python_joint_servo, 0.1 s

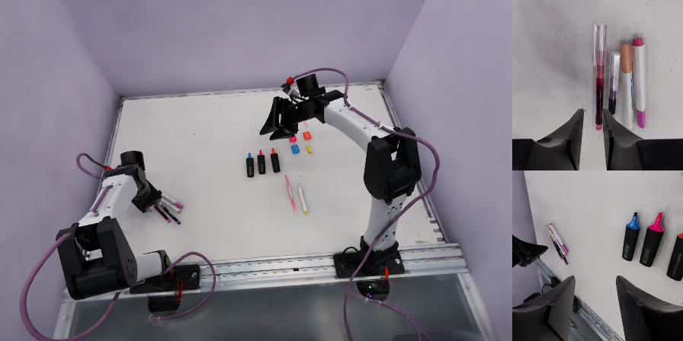R joints 20 111 92 -32 -37 35, 399 -35 167, 25 73 -64, 8 -67 -73, 45. L joints 10 75 43 -43 -12 -34, 222 358 57, 20 25 -95, 70 -71 -4, 20. Camera -137 27 889, 48 -2 -87, -7 -100 -2
right.servo_j([0.345, 1.941, 1.599, -0.564, -0.638, 0.607])
right.gripper.move(0.045)
left.servo_j([0.170, 1.315, 0.756, -0.750, -0.213, -0.586])
left.gripper.move(0.020)

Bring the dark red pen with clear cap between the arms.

right.servo_j([0.346, 1.951, 1.606, -0.565, -0.639, 0.607])
left.servo_j([0.187, 1.314, 0.754, -0.723, -0.182, -0.549])
left.gripper.move(0.019)
